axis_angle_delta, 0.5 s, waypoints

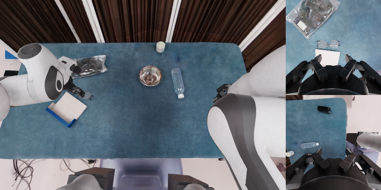R 324 -247 318, -1 -2 -100, -100 -4 1, 85. L 439 354 120, -1 0 -100, -39 -92 0, 85. Camera 180 -3 831, 35 3 -93, 8 -100 0

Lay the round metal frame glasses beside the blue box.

left position: 0.1 0.0 0.2; rotation: 0.53 -0.82 0.21 0.4; gripper: 8.5
